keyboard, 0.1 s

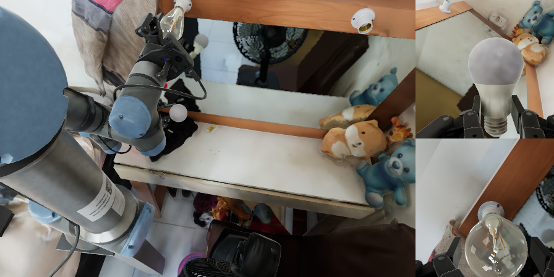R -97 347 590, 19 -4 98, 56 83 -7, 76. L -125 640 565, 98 -3 20, 14 82 -55, 35. Camera 913, -1 82 57, 100 1 0

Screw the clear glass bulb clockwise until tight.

R> z11 L> x35
